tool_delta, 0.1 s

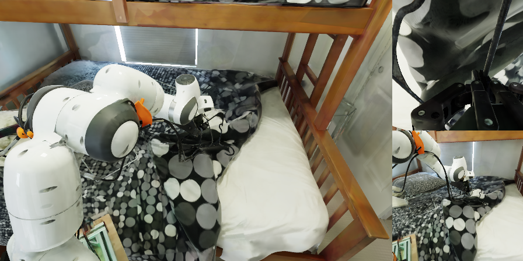R 9 661 778, 13 94 30, -80 -8 60, 7. Camera 906, 0 65 76, 100 0 0

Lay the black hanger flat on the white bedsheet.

R493488502501499499493
